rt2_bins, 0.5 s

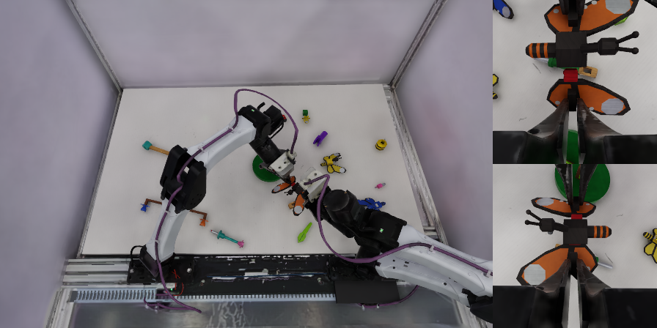R 177 -134 162, 72 49 -49, 64 -75 19, 8. L 249 -83 136, -55 -60 -58, -62 76 -19, 8. Camera -150 17 968, 48 2 -88, -1 -100 -3

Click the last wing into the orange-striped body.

0 130 128 127 128 128 128 255 128 128 128 128 128 128 255
